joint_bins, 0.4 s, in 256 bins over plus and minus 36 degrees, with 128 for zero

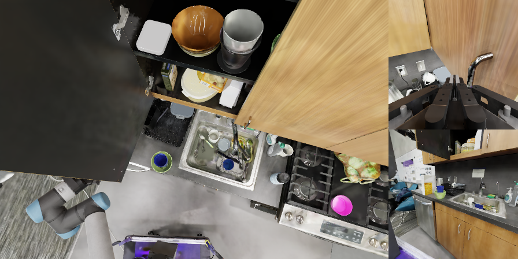R joints -139 -83 108 -151 -153 51, 473 297 742, 79 -49 -37, -53 -85 0, 1. Camera 444 -122 1686, 26 6 -96, 20 -98 -1

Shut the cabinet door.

120 118 144 99 140 101 0
